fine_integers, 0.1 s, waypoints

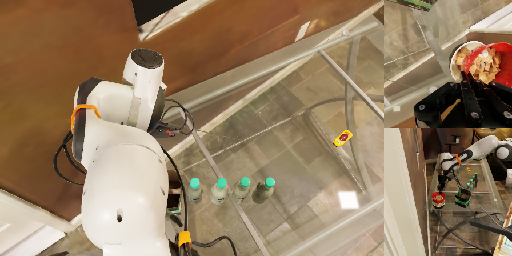R 671 100 130, -5 28 -96, -16 95 28, 5. Camera 266 -104 958, 45 1 -89, 2 -100 -1
67115,10019,12993,2613,-30701,-4417,502

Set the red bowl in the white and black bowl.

67613,9686,12540,2966,-30793,-4083,29
